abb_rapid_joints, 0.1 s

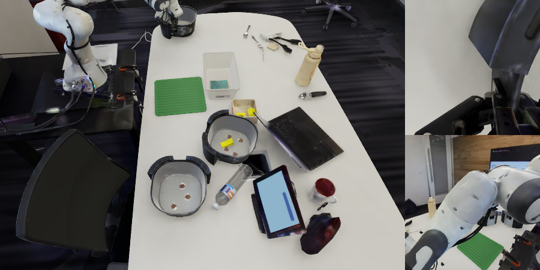R joints 61 66 -12 -80 30 152 48, 464 568 69, 5 16 -99, 30 94 17, 6. Camera 443 -1034 1120, 7 55 -83, 99 -13 0
MoveAbsJ [61.2,66.0,-12.4,-80.4,29.5,152.1,48.3], vmax, fine, tool0;
g_MoveTo 5.8;

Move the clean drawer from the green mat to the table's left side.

MoveAbsJ [61.3,66.0,-12.4,-80.6,29.4,151.8,48.4], vmax, fine, tool0;
g_MoveTo 35.8;
